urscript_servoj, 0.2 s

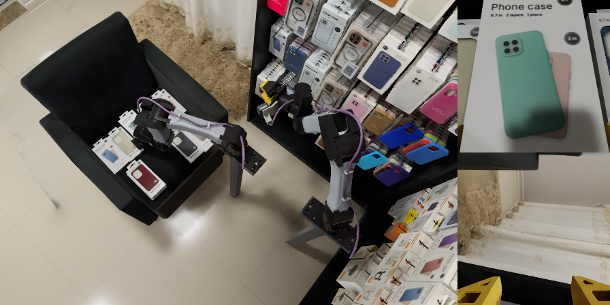R joints 55 125 60 45 -33 -102, 227 277 375, -1 96 -28, -1 28 96, 45. L joints 115 174 76 53 20 20, -145 663 44, 3 75 -66, 100 -5 -2, 87. Camera -346 -40 1473, 26 22 -94, 65 -76 0
servoj([0.9605, 2.1767, 1.0476, 0.7785, -0.5837, -1.7782]) # right
rq_move(132) # right
servoj([2.0005, 3.0285, 1.3272, 0.9225, 0.3465, 0.3473]) # left
rq_move(16) # left

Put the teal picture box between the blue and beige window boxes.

rq_move(130) # right
servoj([2.0071, 3.0706, 1.3518, 0.9178, 0.3625, 0.3527]) # left
rq_move(46) # left
